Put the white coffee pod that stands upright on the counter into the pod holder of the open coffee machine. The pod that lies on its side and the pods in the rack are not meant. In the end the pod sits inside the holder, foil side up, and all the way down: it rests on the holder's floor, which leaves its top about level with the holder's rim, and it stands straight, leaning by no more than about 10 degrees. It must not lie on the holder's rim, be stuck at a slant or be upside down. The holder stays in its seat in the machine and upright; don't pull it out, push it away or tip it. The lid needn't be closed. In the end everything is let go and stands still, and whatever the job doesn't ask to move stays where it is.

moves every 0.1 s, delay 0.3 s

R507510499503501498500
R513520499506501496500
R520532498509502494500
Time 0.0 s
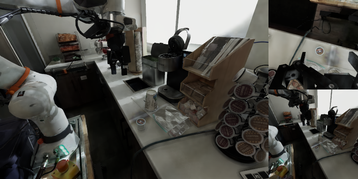C529 R486547361500596473440522577088e374478340

R523541497511503493500
R524543498512503493500
R523545499513503493500
R522545499513504492500
R521544499513503492500
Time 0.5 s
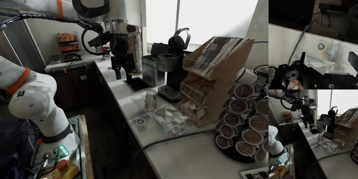C529 R492555361505598479442520579088e375478339

R520545498513503492500
R519546498513503492500
R517545498512503492500
R515545498512502492500
R512542498511502493500
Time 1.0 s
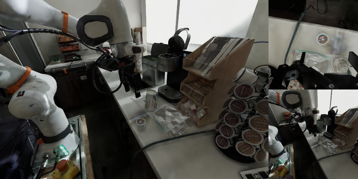C529 R500572360513599494447512584088e378478338

R510538498510501493500
R509532499509501494500
R507522500506501495500
R506518502505500496500
R505514503505500497500
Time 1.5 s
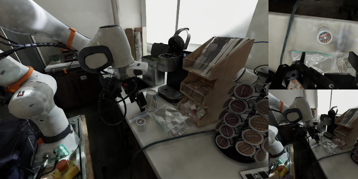C529 R504588359522597506451505587088e383476337

R504513503505500497500
R504513502504500497500
R504512502504499497500
R504511502504499497500
R504511502504499497500
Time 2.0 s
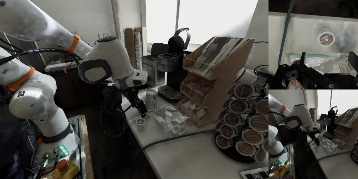C529 R505594359525596511453502588088e387475337

R503509501503500497500
R503506501502500498500
R503504501
R503502502
R503501502
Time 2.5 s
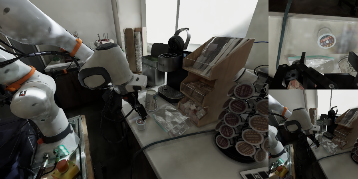C529 R505598359527595514453500588088e390475336

R503501501
R502501501
hold
hold
hold
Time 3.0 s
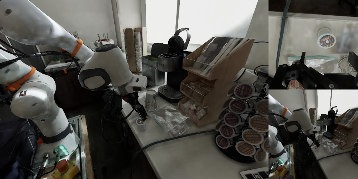C529 R506598360528595515453500588088e391475336

hold
hold
R500509504
R501519508
R500527509
R500530507
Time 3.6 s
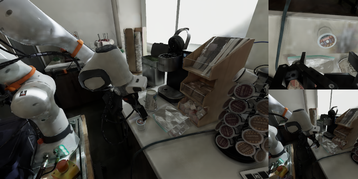C529 R506598360528595515453500588088e392475337

R500528504
R501523502
R501518500
R501514500
R501512500
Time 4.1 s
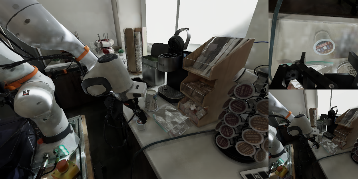C529 R505607363529595516453499588088e400474338

R500510500
R500509500
R500509500
R500507501
R500506501
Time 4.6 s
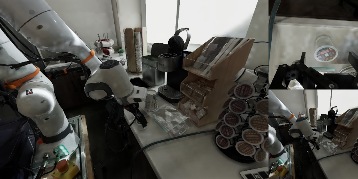C529 R506612363528595515453500588088e407474340

R500503501500499500460
R500502501500499500460
R500500501500500500460
R500500501500500500460
R500500501500500500460
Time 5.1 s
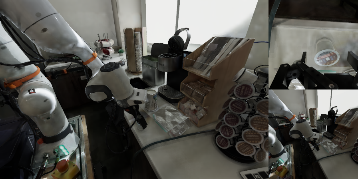C529 R505614362528595515453500588080e409474341

R500500501500500500460
R500500501500500500460
R500500501500500500463
R500500501500500500463
R500500501500500500463
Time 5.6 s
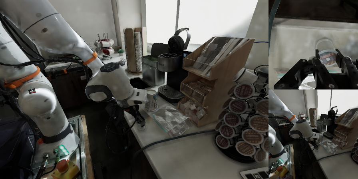C529 R506614363528595515452500588037e410474341

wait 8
R500488501
R500476502
R501455506
R501437508
R503424513
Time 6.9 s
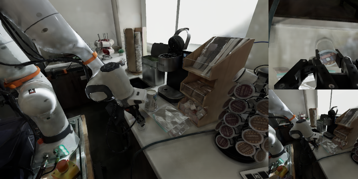C529 R506614363529595515452501588036e408474341

R503419516
R503421521
R504425523
R506431526
R509435528497502501490
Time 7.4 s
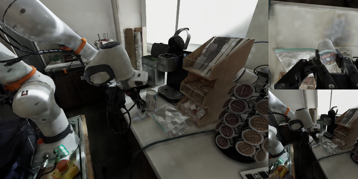C529 R508594371529594517451499587036e393474338

R512439532497502501490
R514442536497502502490
R517445540498502502490
R520448543498502503490
R524452545498502503490
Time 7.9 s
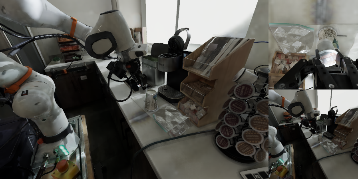C529 R511570385530594518451499587036e385476337

R528455547498502504490
R529462543498502504490
R529467539498503504490
R528472534498503503490
R528474531498503503490
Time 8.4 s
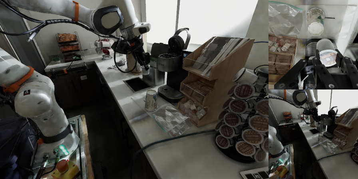C529 R517552404531593518450500587036e390474342

R529475531498503503490
R529475530498503503490
R532477530498503503490
R534479530498503503490
R535480530498503503490
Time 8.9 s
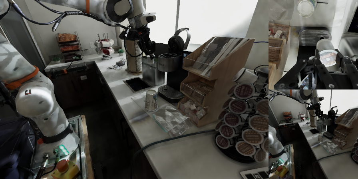C529 R526543419531594518450500587036e402473350

R538483528498503503490
R537485524498503503490
R535487520498503503490
R531488515498503503490
R523489509499503502490
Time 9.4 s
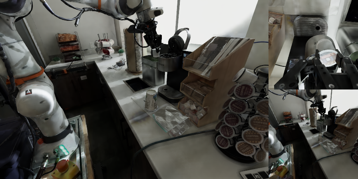C529 R536538433530594517450500587036e414474358

R519490505499503502490
R516491501499502502490
R514491499498502502490
R513491498498502502490
R512491498498502502490
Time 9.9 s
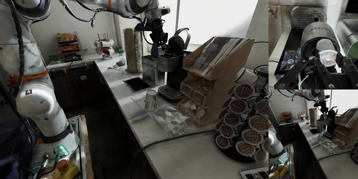C529 R545537440530594517450500587036e424477365

R511491497498502502490
R511492497499502502490
R510492496499502502490
R507492494499502502490
R505492492498502502490
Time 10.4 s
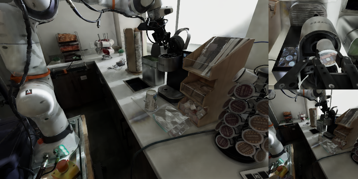C529 R549537443529594517450500587036e428478368

R503491490498502501490
R502491490498502501490
R502491489498502501490
R502491489498502501490
R502492490
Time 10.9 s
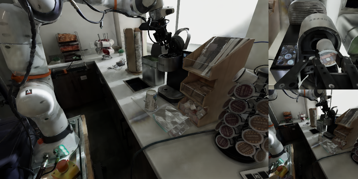C529 R551537444529594517451499587036e430479369

R503495491
R502498494
R502500496
R501501498
hold
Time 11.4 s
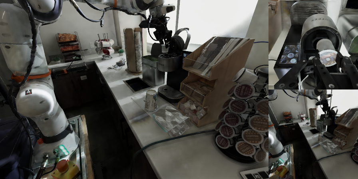C529 R551535443528595517451499587036e430479369

hold
hold
hold
hold
hold
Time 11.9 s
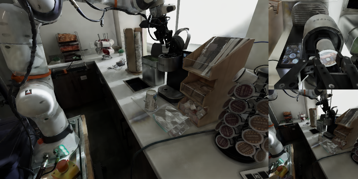C529 R551535441528595515452500588036e430480369

R504502504
R509503507
R511506508
R512509509
R510510507
R508510506
R506511505
